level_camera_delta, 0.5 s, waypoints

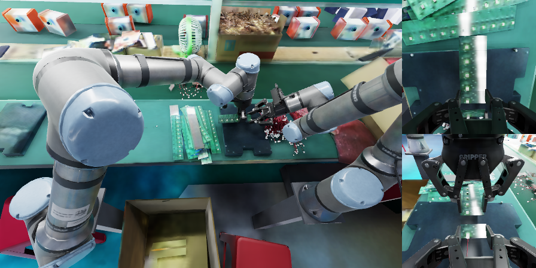R 259 644 517, -78 62 4, 0 -7 100, 47. L 205 636 516, 14 99 8, 0 -8 100, 46. Camera 731, 3 84 55, 100 -3 0

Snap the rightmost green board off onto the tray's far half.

R478515589498465481460 L515517399495507511460
